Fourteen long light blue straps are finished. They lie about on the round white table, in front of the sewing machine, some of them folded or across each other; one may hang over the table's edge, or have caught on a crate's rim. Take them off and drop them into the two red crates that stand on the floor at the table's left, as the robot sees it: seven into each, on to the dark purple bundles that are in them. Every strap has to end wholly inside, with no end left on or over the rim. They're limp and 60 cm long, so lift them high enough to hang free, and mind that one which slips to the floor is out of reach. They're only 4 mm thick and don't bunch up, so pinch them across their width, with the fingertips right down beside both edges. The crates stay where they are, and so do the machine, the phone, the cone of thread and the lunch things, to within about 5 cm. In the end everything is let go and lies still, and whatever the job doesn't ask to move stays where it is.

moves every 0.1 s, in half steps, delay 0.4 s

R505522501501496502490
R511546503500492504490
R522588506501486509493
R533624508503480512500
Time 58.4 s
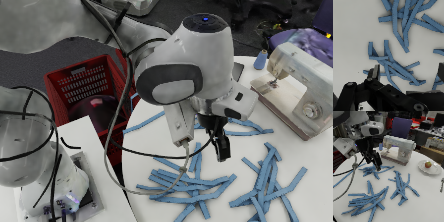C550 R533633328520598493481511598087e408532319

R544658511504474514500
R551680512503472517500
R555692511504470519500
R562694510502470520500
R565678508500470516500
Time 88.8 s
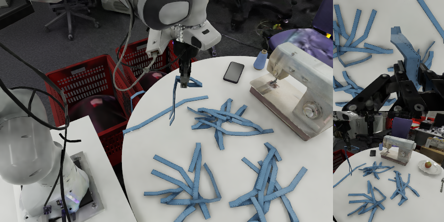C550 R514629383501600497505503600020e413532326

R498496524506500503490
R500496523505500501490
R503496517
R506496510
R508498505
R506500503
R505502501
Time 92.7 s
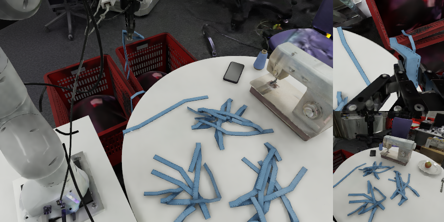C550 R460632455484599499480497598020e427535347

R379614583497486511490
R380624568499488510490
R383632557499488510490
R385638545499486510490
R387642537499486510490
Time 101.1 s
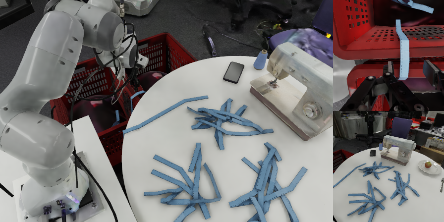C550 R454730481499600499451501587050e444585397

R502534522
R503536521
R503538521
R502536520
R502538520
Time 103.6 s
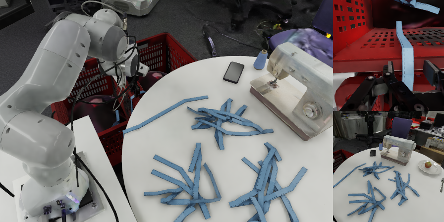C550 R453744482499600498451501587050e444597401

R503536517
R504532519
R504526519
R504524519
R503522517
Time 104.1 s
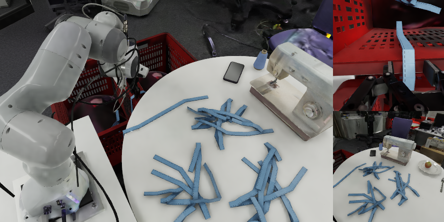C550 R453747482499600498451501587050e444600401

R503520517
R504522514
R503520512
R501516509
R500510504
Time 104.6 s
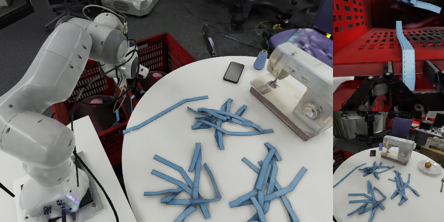C550 R453748482499600498451501587050e444601401

R500500500
R500500500
hold
hold
hold
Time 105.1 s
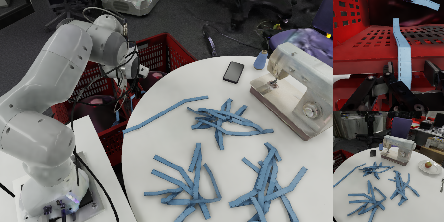C550 R454749485500600500451500587050e443603402

R499498487
R497494476
R497494476
R497494476
R497494476
R497494476
R497494476
R497494476
R497494476
R497494476
R497492476
R497490476
R497490476497500499460
R497490476497500499460
R496490477497500499460
R494492478498500501461
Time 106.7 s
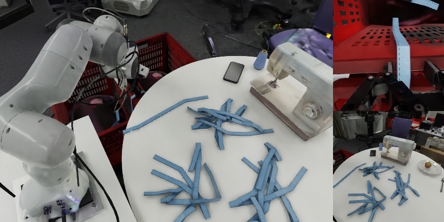C550 R454749485500600500451500587050e443603402

R493494476498500501471
R496496477497500499479
R496496477496500500480
R495496480497502499480
R497496483
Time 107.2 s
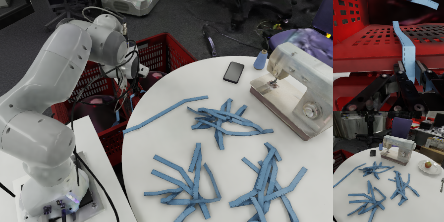C550 R454749485500600500451500587020e443602402

R497496488
R498496492
R499496498
R499496503
R500496504
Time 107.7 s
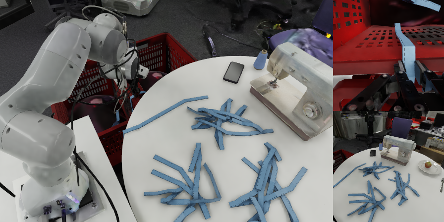C550 R454749483500600500451500587020e443601402

R501484506
R502474508
R502450508
R502428508
R502396508
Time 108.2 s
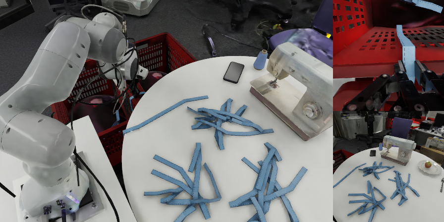C550 R453748481500600499451501587020e443600402

R501372506
R503340505
R500320504
R501306506497500506490
R503302505497500506490
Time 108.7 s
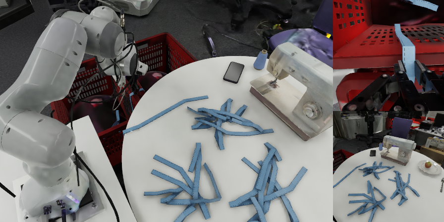C550 R454740483501600500451500587020e442593400

R508306514500498507490
R511312523500496507490
R514334536500496507490
R515354549500496507490
R516386558500494507490
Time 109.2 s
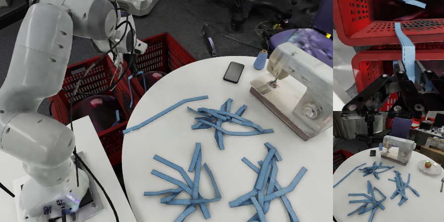C550 R455709486503600499452502588020e440574393

R516414563500494507490
R514444555501494509490
R511464549502496508490
R507482540502496508490
R503494533501496509490
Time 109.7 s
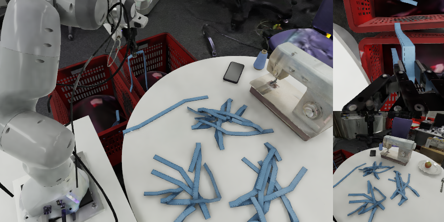C550 R458680491503600499453503588020e438562386

R501500530501494509490
R500500528501494509490
R500498528502494508490
R499496526502496508490
R503494524501496506490
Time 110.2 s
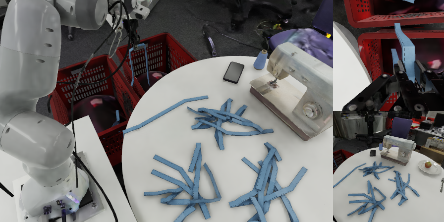C550 R460674494503600499453503588020e438563386

R506490522
R508490518
R504492511
R500496504
R497498499
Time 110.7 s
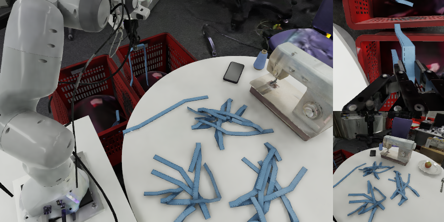C550 R459675496500600498451502587020e439565387

R498498497
R500500496
R500500496
R500500496
R500500496
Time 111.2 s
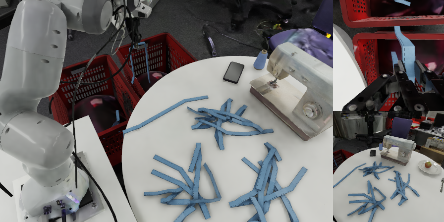C550 R460674498499600499451501587020e440567388

R500500496
R500500496
R500500496
R500500496
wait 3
R502496499
R502496499
R502496499
R515496514507496496490
R526496529512490493490
R551502558521480488490
R568508580527472482490
R581524610533464478490
R587540632539458475490
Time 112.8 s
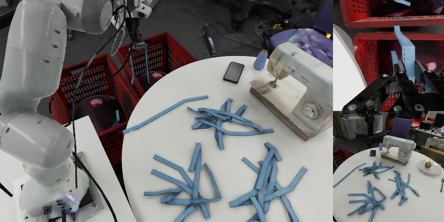C550 R460674499500600500450500587020e440567388

R583562648541456476490
R577576654541454476490
R564584648540458477490
R552586639538462478490
R540578618533468481490
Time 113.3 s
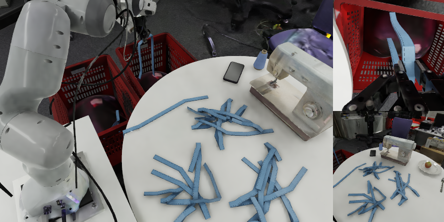C550 R471674513510598519435491576020e442572390

R529566601528474484490
R522548580521480488490
R517534564517484490490
R515522549514490492530
R515516538512492493530
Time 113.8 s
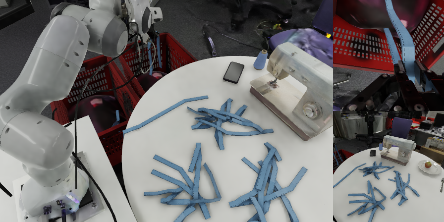C550 R480687533514590542418486556020e446591398

R514512527509494495530
R512510521507496496522
R510510517505498497514
R510512513505498497505
R509514511
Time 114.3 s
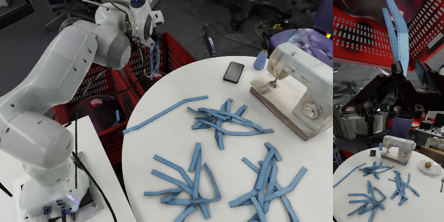C550 R481692541514586550414486549032e446603401

R508512509
R507508508
R506502506
R505496504
R503494501
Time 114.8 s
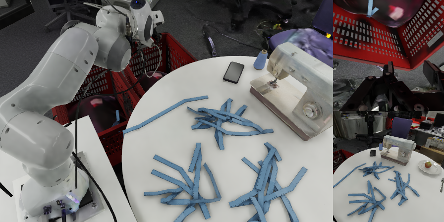C550 R481693542515585551413486548050e446606401

R502496499
R500498496
R500502496
R499502494
R497502495
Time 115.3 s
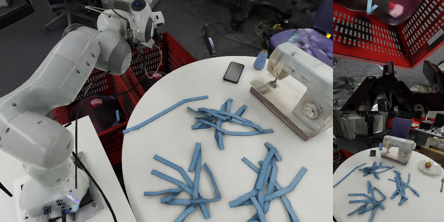C550 R482693544515584553413486547050e446609401

R497502495
R497502495
R497502495
R498500497
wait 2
R501496497
R501496497
hold
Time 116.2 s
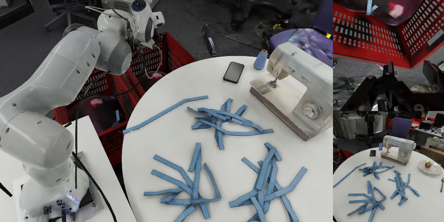C550 R482694543515584552413486547050e446608401

hold
R500494477496502500500
R500490453492504502500
R502482413489508504500
R505474379488512507500
R507468338482516508500
R506464309478518510500
R498472283474520511500
R487488266472520512500
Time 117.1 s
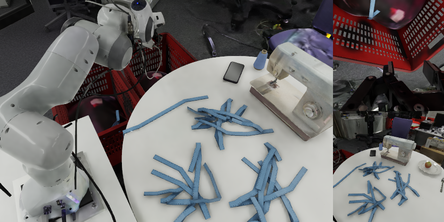C550 R482693538514586550413486548050e448600399

R477504256471522515500
R476506259472522516500
R484492275479522515500
R492476293482524513500
R492474305484524512500
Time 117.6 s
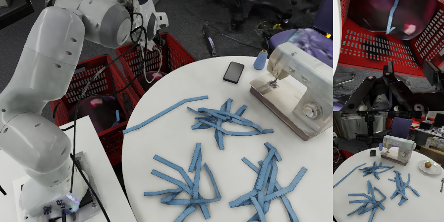C550 R486684510514591539419488557050e451573387

R493476311484522512500
R494484316484522512500
R496490319482520513500
R499500324484518512500
R502506330484518512500
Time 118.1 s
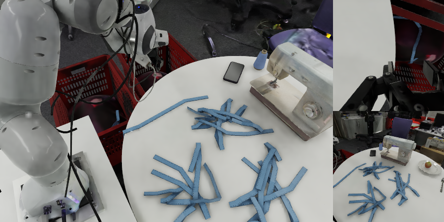C550 R485686469510597521427493568050e449553370

R504514349484518509500
R506518369486516508500
R508516403490514506500
R511514428494512506500
R514506461498510504500
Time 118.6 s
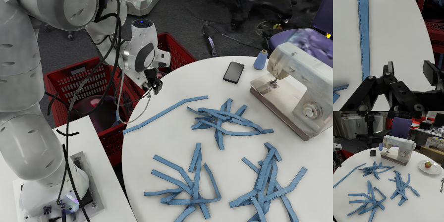C550 R484690432504600507435497576050e444543356

R518500483501508502500
R519494505
R522488517
R522486526505502497500
R523486528505502497500
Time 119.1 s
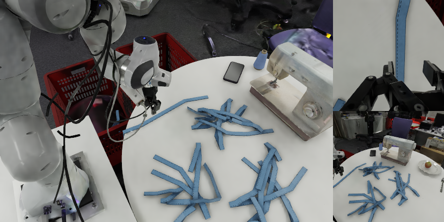C550 R482695410499600498441501580050e443541351

R523486528505502497500
R523486528506502499500
R522488526506502499500
R518492522
R509498516
R502502508
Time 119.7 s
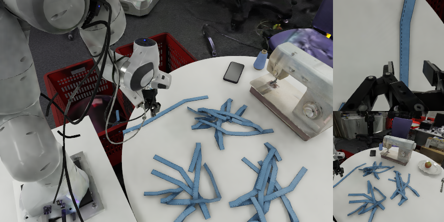C550 R482695409499600497441502581050e443540351

R498506504
R497506502
R497506502
R498506501
R500506500
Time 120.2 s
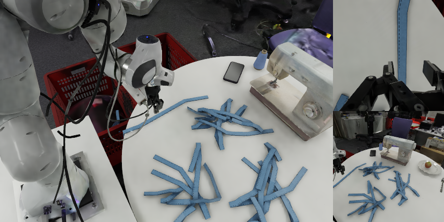C550 R485693411500600500442500581050e443540351

R500506500
hold
hold
hold
hold
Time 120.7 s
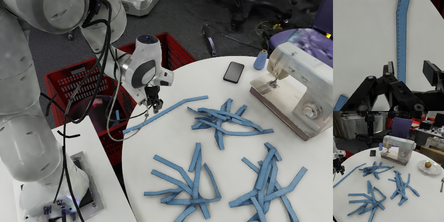C550 R484694411500600500442500581050e443540351

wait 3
R502514499
R503530501500498500500
R502554499
R503574498499496498500
R503574498
R502568499
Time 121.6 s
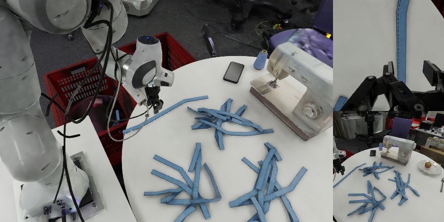C550 R485695412500600500442500582050e445541352

R501552502
R500536504
R500522504
R500512504
R501506502
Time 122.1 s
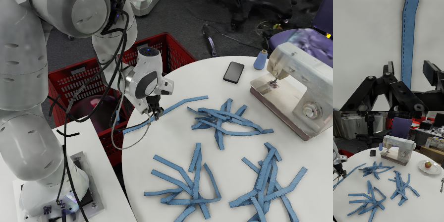C550 R485706411499600500440500580050e451547358

hold
hold
hold
hold
hold
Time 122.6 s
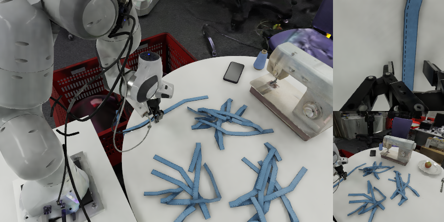C550 R485710411499600500440500580050e453549361

hold
hold
hold
hold
hold
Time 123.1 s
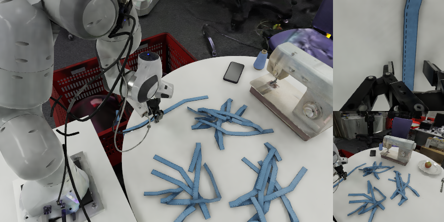C550 R485710411500600500440500580050e453550361

R500500500500498500460
R500500500500498500460
R500500500500500500460
R500500500500500500462
R500500500500500500471
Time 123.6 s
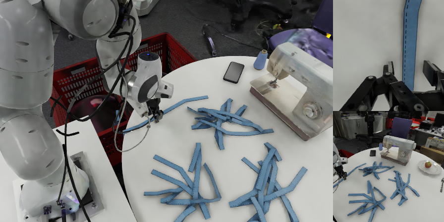C550 R485710411500600500441501581048e453550361

R500500500500500500480
R500500500500500500481
R500500500500500500481
hold
hold
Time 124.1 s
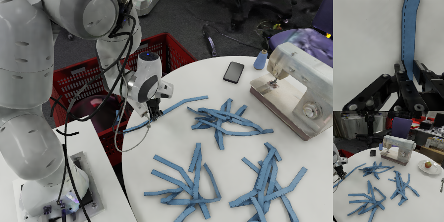C550 R485710411500600499441501580019e453549361

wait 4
R500490500
R500480500
R500456500
R500432500
R497396499
R496368493
R495336487
R489316481
R485306479
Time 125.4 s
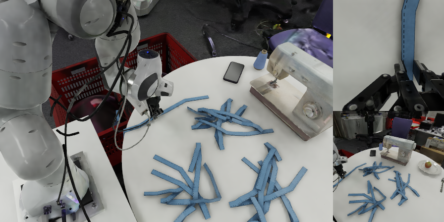C550 R485707413501600500441500581019e451548359

R482302478
R479306480
R480308486
R476314503
R471318517
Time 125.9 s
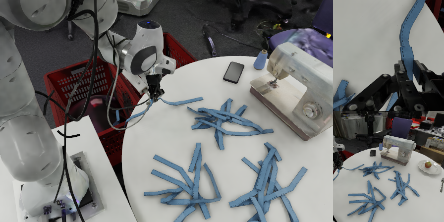C550 R486680416501600500442500581019e435537346

R464338533500496504490
R460358542499496505490
R461392544499496505490
R464418542499498505490
R470446532499500505490
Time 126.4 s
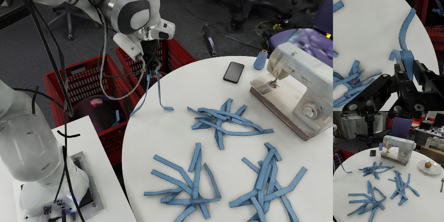C550 R485645418502600500442502581019e416532332

R474464522499502505490
R479480512497502506490
R481490507498502508490
R484496505498500508490
R486498504497500506490
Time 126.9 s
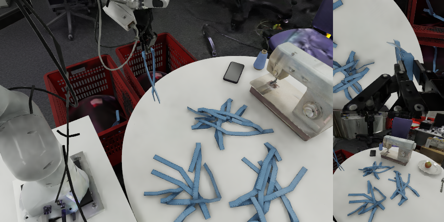C550 R481627425503600500440502580019e412532330

R485498502499500505490
R485498502499500505490
R488496503
R494496501
hold
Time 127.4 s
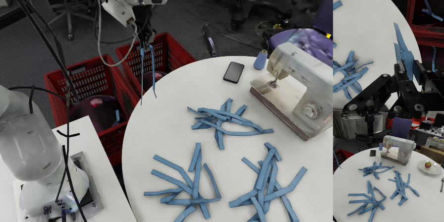C550 R480626426502600500440501580019e412532330

hold
R503502498
R503502498
hold
hold
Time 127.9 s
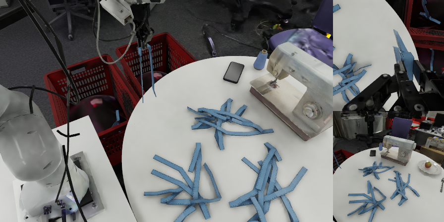C550 R478625427500600500440500580019e412532330

hold
hold
hold
hold
hold
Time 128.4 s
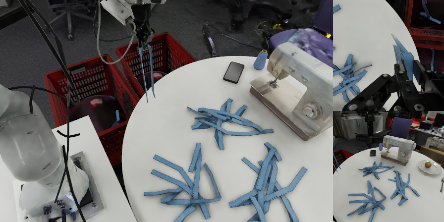C550 R479625427500600499441501580019e412532331

hold
hold
hold
hold
hold
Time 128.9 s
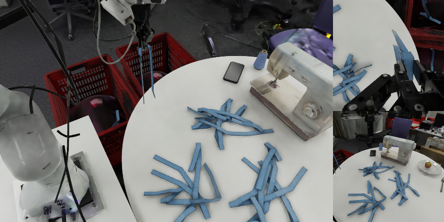C550 R479625427500600499440501580019e412532331

hold
hold
hold
R488500519501498502490
R476500538500496504490
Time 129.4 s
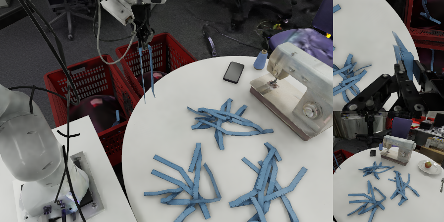C550 R479625427500600499440501580019e412532331

R453502574500492507490
R435506603499488510490
R413516628497484515490
R399526643497484518490
R389540647495484519490
R384550645495486519490
